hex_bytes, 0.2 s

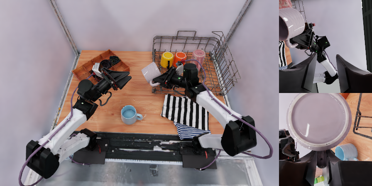R 86 681 498, -77 30 56, 39 92 4, 15. L -61 568 445, 74 -19 65, -10 -98 -16, 44. Camera 928, -1 85 52, 100 1 0

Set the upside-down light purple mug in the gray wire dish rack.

87A8717C783A7666A7FFF80562F7ECB0B8CE7AA848
